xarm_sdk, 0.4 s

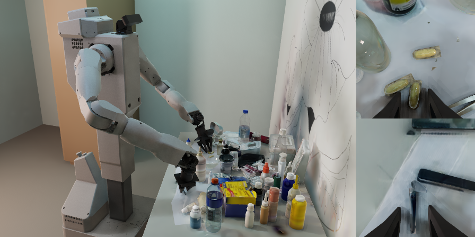R 565 -332 14, -22 26 -94, 74 67 1, 32. L 556 128 14, 50 -44 -75, -66 -75 0, 31. Camera 1026 -1645 886, -33 88 -34, 94 35 0
right.set_servo_cartesian([565.2, -332.4, 14.2, 179.3, -19.8, 132.5])
right.set_gripper_position(299)
left.set_servo_cartesian([556.4, 128.5, 13.8, 180.0, -41.6, -41.3])
left.set_gripper_position(292)

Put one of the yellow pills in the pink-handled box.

right.set_servo_cartesian([565.2, -332.4, 14.3, 179.3, -19.8, 132.6])
right.set_gripper_position(295)
left.set_servo_cartesian([554.8, 129.6, 13.8, 180.0, -41.9, -41.4])
left.set_gripper_position(301)
